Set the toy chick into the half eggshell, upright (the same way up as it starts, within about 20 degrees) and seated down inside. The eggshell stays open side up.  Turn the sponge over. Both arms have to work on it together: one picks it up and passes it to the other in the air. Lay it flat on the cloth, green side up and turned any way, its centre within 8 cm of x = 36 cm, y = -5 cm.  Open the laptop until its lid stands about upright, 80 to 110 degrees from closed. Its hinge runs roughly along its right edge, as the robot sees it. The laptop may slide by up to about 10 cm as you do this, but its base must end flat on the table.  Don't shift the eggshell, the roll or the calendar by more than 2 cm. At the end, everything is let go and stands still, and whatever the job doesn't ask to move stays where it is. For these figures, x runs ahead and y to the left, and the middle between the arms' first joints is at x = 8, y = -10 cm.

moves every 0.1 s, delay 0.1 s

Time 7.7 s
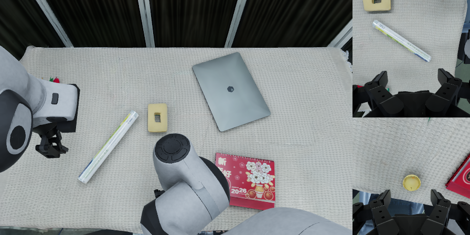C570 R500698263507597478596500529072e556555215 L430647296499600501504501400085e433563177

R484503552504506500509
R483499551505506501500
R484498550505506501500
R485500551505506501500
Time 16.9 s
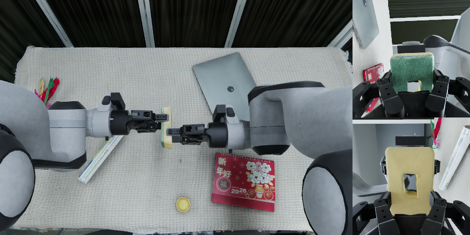C570 R491673302400500498500600500062e558564253 L492673312600500501500400500059e430567256

R525500501500501500519 L487501501
R536501506500500496511 L485504497500500508490
R535502509500499492500 L490506491500500515490
R523503513500498484500 L496508486500500524490
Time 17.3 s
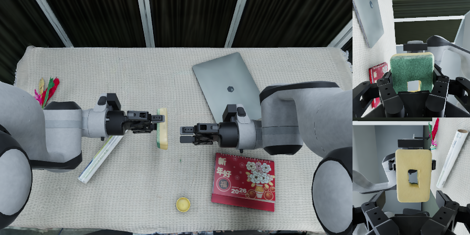C570 R500674303400504498504600501085e560563251 L488676312600507502507400500059e430566253

R517503513501498480500 L495509483500500527490
R514504514501498478500 L491513483499500529490
R514504515500498478500 L492513484499500528490
R516507517500498478500 L492514483499500529490
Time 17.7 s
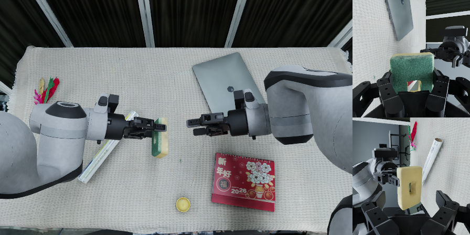C570 R507675308405531495531595503085e559559240 L485681306590544502544410501059e432557234

R515505516501497478500 L493513484500500528490
R515505516501497478500 L491513484500500528490
R516505516501498478500 L491513484499500529490
R515505516500498478500 L490513485499500529490
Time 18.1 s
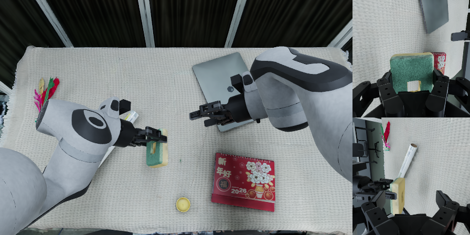C570 R513676315420559492559580506085e557557233 L483687300565576501576435501059e435555218

R515506516500498478500 L491512486500500529490
R513507517501498478500 L490514487500500529490
R513507517501498478500 L490514488499500530490
R513508516501498478500 L490514491499499529490
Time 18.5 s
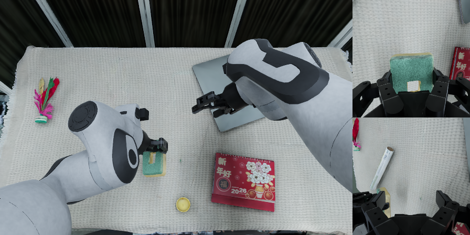C570 R518679322443581491581558510085e555556232 L480692293529596500596471501059e438555212

R513508517501498478500 L489515493500499528490
R512510518501498478500 L492528494500500516490
R511510518500498478500 L494539494500500505490
R510509518500499478500 L494544498
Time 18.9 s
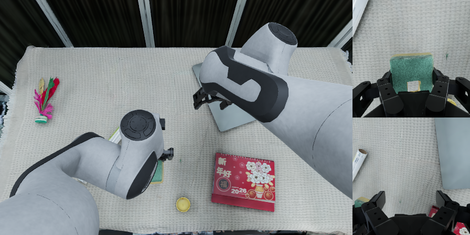C570 R523681328471595491594530514085e553557234 L478701289500600499600500501059e443556218

R510509518501499478500 L495540501
R509510518502498478500 L500525504
R508511519501498478500 L499517504
R508512519501498478500 L498507503
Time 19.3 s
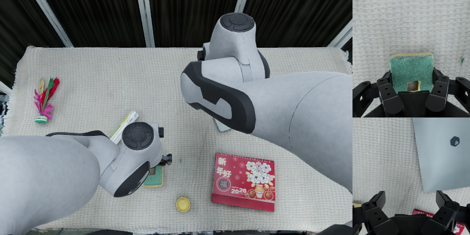C570 R526685334502600492598500518085e551559241 L477715289501600499600499501059e441559238

R507511520501498477500 L499503501
R506511518501498477500 L499501501501500501526
R506511518501498477500 L498501501501499500526
R506511520501498478500 L499499501500499500526
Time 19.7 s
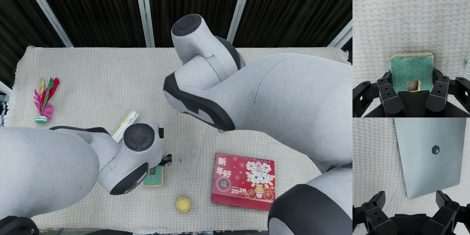C570 R528689341533594495592468522085e545564252 L477717289500600500600500502063e440560241

R507511519501499478500 L499498501500500500519
R505511517502499478500 L498483501500501500510
R505510516502498478500 L498467501
R505514515501498482500 L489450500
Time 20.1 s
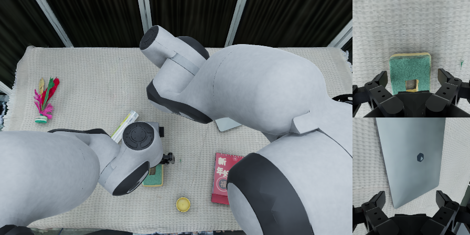C570 R529693347561579498577441523085e537573262 L477713290501600500600499502085e441559235

R506516515500499486500 L484444499
R508523512500500493500 L469451502
R508527508 L456460504
R506524505 L455474504
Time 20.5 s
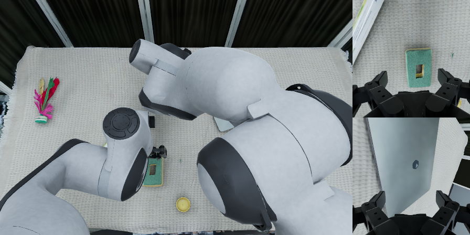C570 R531700352573568499566429524085e530582270 L469692290500600501600500501085e444556204

R505518504 L466478503
R503508503 L484488501e505504485
R502503502 L493496500e505502494
R502501501
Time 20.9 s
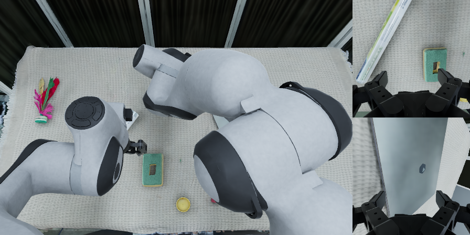C570 R532706352573568499566429524085e530585272 L458685291501600500600499501085e443557194

R502502501
R502502500 L498499501
R502502500 L498500501
R502502501 L498500501
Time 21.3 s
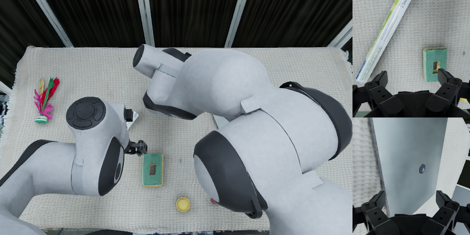C570 R532706352573568499566429524085e530585272 L458685291500600500600500501085e444558194

hold
hold
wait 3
R501506500
R502511500
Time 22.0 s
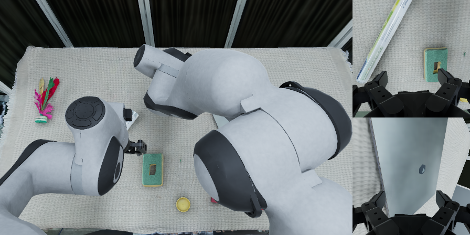C570 R533707353573568499566429524085e530585273 L458685291500600500600500501085e444558194

R502514501
R501511501
R499506501
R498505500
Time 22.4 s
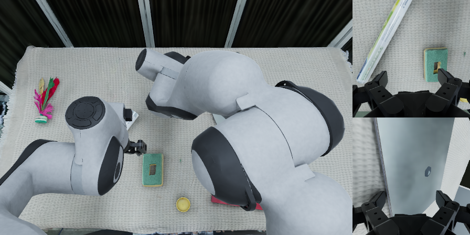C570 R533711353573568499566429524085e529588274 L458685291500600500600500501085e444558194

R498504500
R498504500
R502501501
R506499502
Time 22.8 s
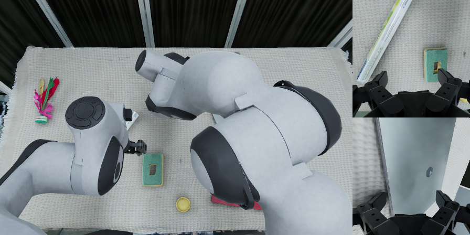C570 R533712353573568499566429524085e529588275 L458685291500600500600500501085e444558194

R508497503
R510495503
R510494502
R511493502
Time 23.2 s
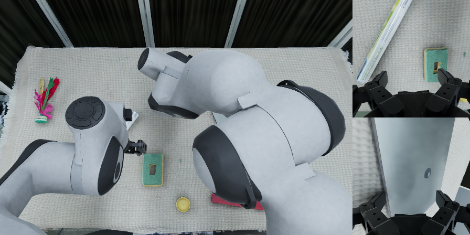C570 R535711354573568499567429524085e530588275 L458685292500600500600500501085e444558194

R511493502
R510492502
R508487501
R507483501
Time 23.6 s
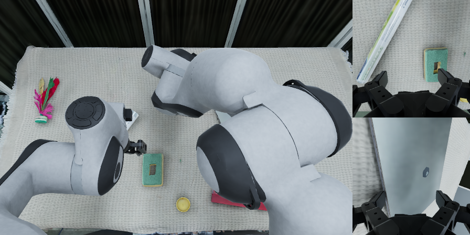C570 R538710355573569499567429524085e531586274 L458685292500600500600500501085e444558194

R507477501
R508475500
R506483499
R504492499
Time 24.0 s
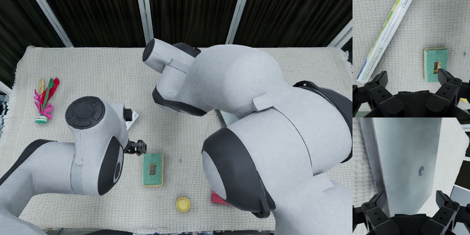C570 R539703356573569500567429524085e533583272 L458685292500600500600500501085e444558194

R502499499
R502499499
R502499499
R502499499
R502499499
R502499499
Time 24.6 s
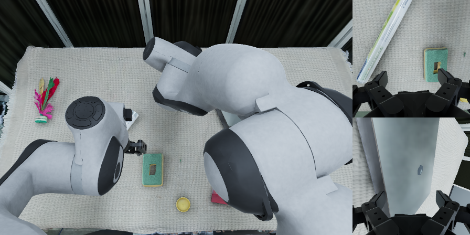C570 R540702355573568499567429524085e533582271 L458685292500600500600500501085e444558194

hold
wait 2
R504506502
R508514503
R510516505
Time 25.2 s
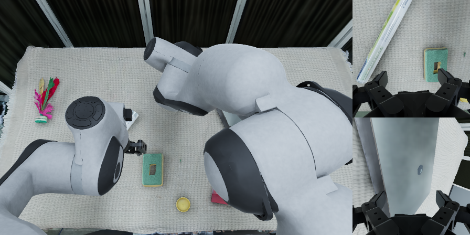C570 R541702355573568499566429524085e533582272 L458685292500600500600500501085e444558194

R509514505
R504497501
R503487497
R506474498
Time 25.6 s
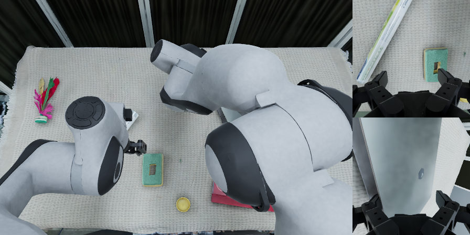C570 R545705356573568499566429524085e534583273 L458685292500600500600500501085e444558194

R509467501
R511465505
R512468505
R508475504500500500482
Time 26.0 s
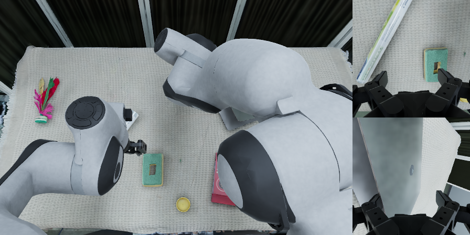C570 R549693357573568499566429524085e537577268 L458685292500600500600500501085e444558194

R503479502500500500482
R497486501500500500467
R496489501500500501476
R496492501500500501467
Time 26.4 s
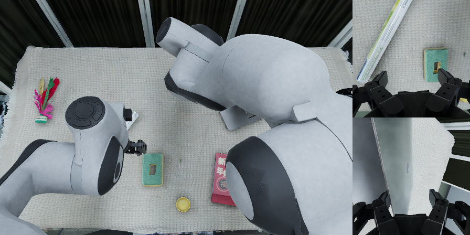C570 R551685358573568499566429524058e539574265 L458685292500600500600500501085e444558194

R497493501500500500476
R497496501500500500467
R497498500500500500476
R497499501500500501474
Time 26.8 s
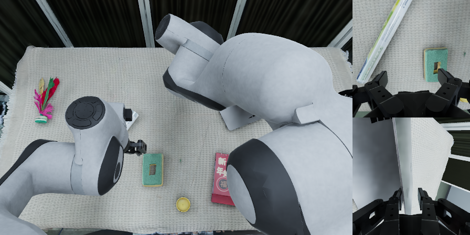C570 R550683358573568499566429524021e539573264 L458685292500600500600500501085e444558194

R498499501500500502483
R504493503498500506492
R509489504497500511493
R518482508495500517493
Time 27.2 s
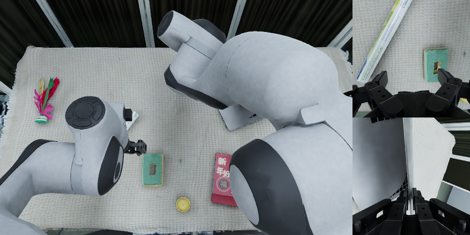C570 R551682358570571498569433525007e541572263 L458685292500600500600500501085e444558194

R523480509494500521493
R528481511493500523493
R530483512492500524493
R530488513492500524493
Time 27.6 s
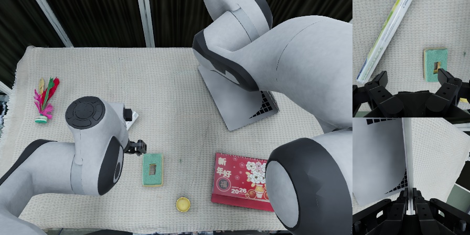C570 R563673362547588491585457531007e551569260 L458685292500600500600500501085e444558194

R531490513492501524493
R531494514492501523493
R531497515492500523493
R524500513493500519493
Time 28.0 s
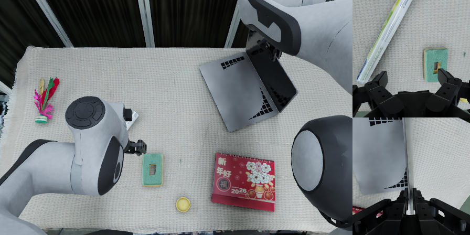C570 R578668367517596480594490533007e560572265 L458685292500600500600500501085e444558194

R518501510494500516493
R505502505497500508493
R497502503499500503493
R492501501
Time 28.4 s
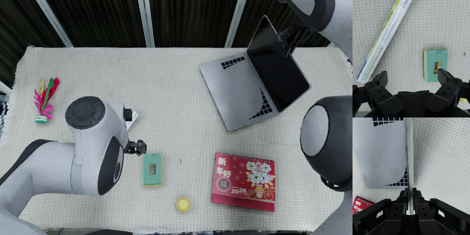C570 R587668370501597474594508533007e567578272 L458685292500600500600500501085e444558194

R492502501
R494502501
R495502501
R495502501
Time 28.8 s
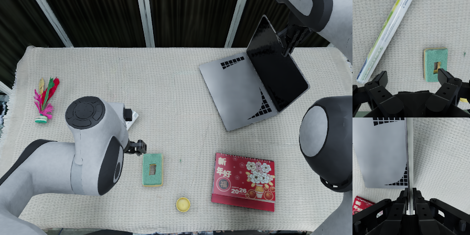C570 R586668370501597474594508534007e567578271 L458685292500600500600500501085e444558194

R495502501
R495502501500500501535
R496502501500500501535
R498498501500500501540
R503492501500500499540
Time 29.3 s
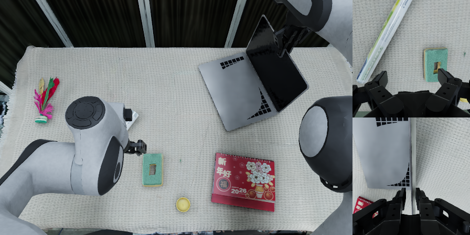C570 R584669370500596474594509534023e566578271 L458685292500600500600500501085e444558194

R503477500500500499540
R502466499500500499540
R487463494500500499540
R473468489499500499531
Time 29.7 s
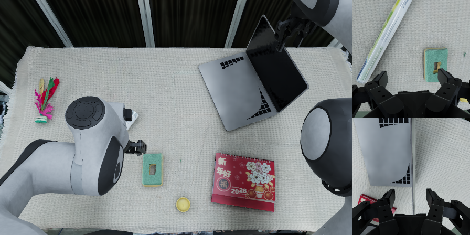C570 R584660370500597474594509533058e566577270 L458685292500600500600500501085e444558194

R467482488499500499522
R473489490500500499513
R490497493500500500505
R499499497
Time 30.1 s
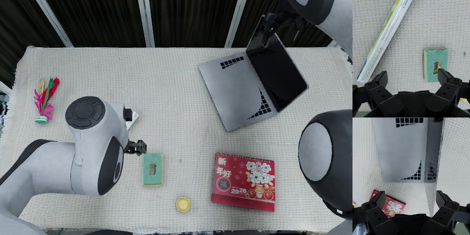C570 R572652366500596474594509534085e562572265 L458685292500600500600500501085e444558194

R503499500
R503499501
R502499501
R502499501
R502499500
hold
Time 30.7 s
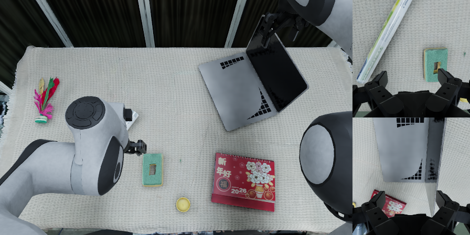C570 R572652366500597474594509534085e562572264 L458685292500600500600500501085e444558194

hold
hold
hold
hold
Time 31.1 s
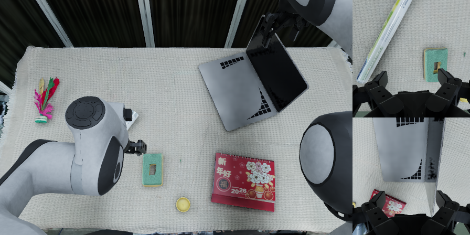C570 R572652366501597474594509534085e562572265 L458685292500600500600500501085e444558194

hold
hold
hold
hold
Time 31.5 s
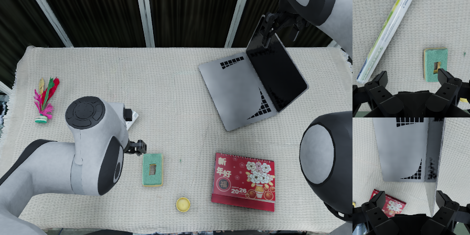C570 R572652366501597474594509534085e562572265 L458685292500600500600500501085e444558194

hold
hold
hold
hold
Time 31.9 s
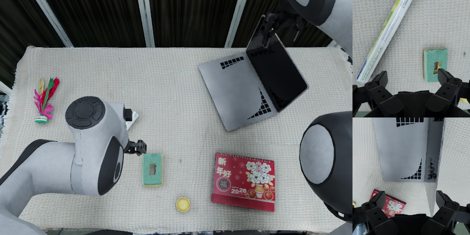C570 R572652366501596474594509534085e562572265 L458685292500600500600500501085e444558194

done
